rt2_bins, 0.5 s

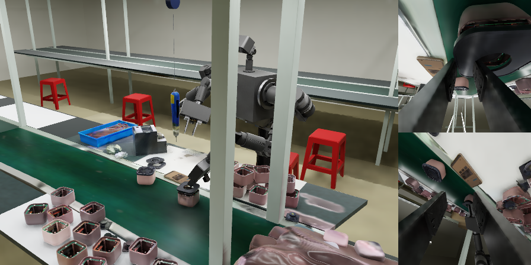R 407 6 219, 55 32 -77, -78 52 -34, 36. L 560 271 82, 22 -52 -83, 91 42 -3, 21. Camera 1340 1479 853, -53 -78 -34, -83 56 0

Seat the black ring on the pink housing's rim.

0 128 128 128 128 128 128 150 128 128 124 128 128 128 242
